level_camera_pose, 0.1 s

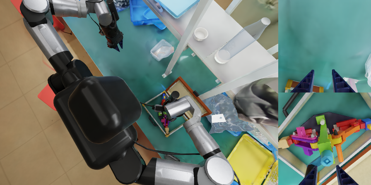R 199 863 72, 0 100 0, 15 0 99, 29. L -134 805 495, 14 99 -10, 58 0 82, 28. Camera 1044, 0 97 23, 100 0 0
R550716268500600500515500599029 L467701374514599490558500582028

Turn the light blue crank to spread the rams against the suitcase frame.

R549715268500600500551500586030 L467701374514598490558500582029
